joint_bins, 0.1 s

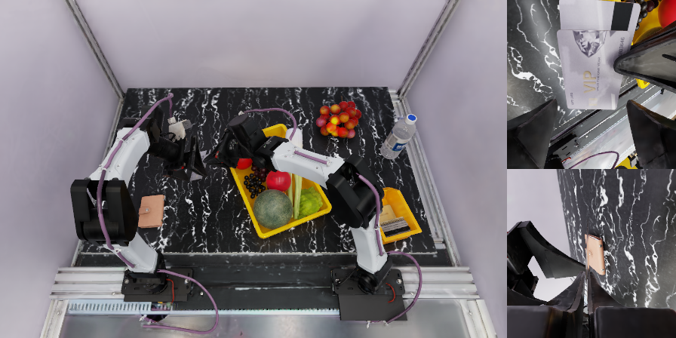R joints 47 118 90 -8 -15 69, 333 163 157, 35 75 -56, -7 -57 -82, 2. L joints -2 94 75 -61 35 1, 288 205 146, 12 -57 -81, -13 -82 56, 75. Camera -172 14 963, 50 1 -86, 0 -100 -1

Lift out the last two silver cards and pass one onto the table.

128 128 128 128 128 128 0 128 127 128 128 128 128 206
